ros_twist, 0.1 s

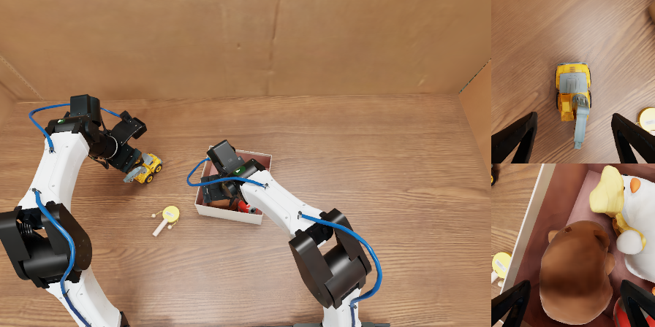R 375 27 86, 24 31 -92, 23 -94 -25, 83. L 462 276 134, 27 -22 -94, -61 -79 1, 67. Camera 51 -33 903, 44 -1 -90, -2 -100 0

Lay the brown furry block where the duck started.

right_twist: {linear: {x: 0.004, y: 0.000, z: -0.023}, angular: {x: 0.02, y: -0.03, z: -0.04}}
right_gripper: {position: 0.083}
left_twist: {linear: {x: 0.000, y: 0.000, z: 0.000}, angular: {x: 0.00, y: 0.00, z: 0.00}}
left_gripper: {position: 0.068}
